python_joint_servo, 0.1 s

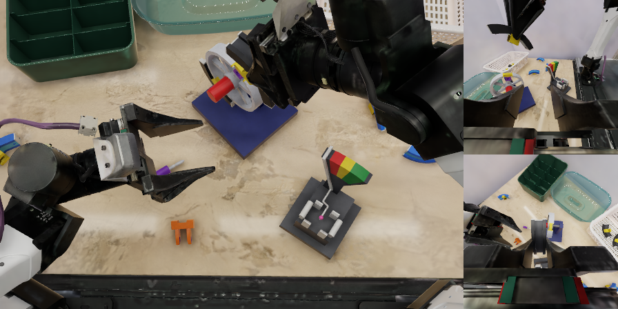R joints 39 84 98 -47 -11 -3, 293 -29 336, 51 66 -55, 76 -64 -6, 30. L joints -27 60 22 47 46 0, 223 51 243, 27 -96 11, -95 -29 -12, 61. Camera -2 -2 848, 33 1 -94, 1 -100 -1
right.servo_j([0.677, 1.467, 1.710, -0.821, -0.192, -0.060])
right.gripper.move(0.030)
left.servo_j([-0.475, 1.045, 0.391, 0.824, 0.811, 0.004])
left.gripper.move(0.061)

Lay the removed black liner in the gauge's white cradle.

right.servo_j([0.678, 1.338, 1.507, -0.582, -0.296, -0.012])
right.gripper.move(0.016)
left.servo_j([-0.464, 1.023, 0.408, 0.849, 0.968, -0.181])
left.gripper.move(0.062)
